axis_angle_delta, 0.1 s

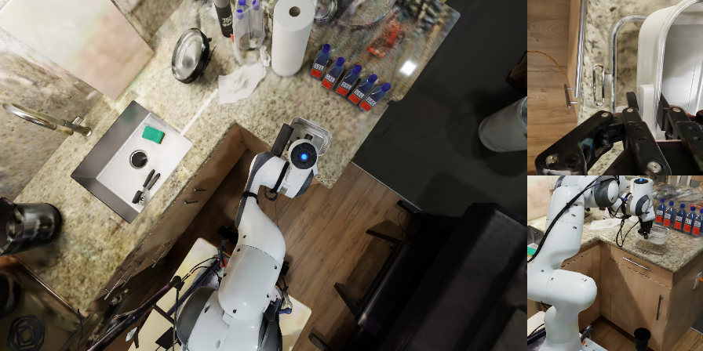R 749 103 248, 32 2 -95, 95 4 32, 19. Camera 503 132 1082, 8 6 -99, 51 -86 -1

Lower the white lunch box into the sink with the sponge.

position: -1.0 -0.1 1.7; rotation: -0.70 0.57 -0.43 1.1; gripper: 0.0
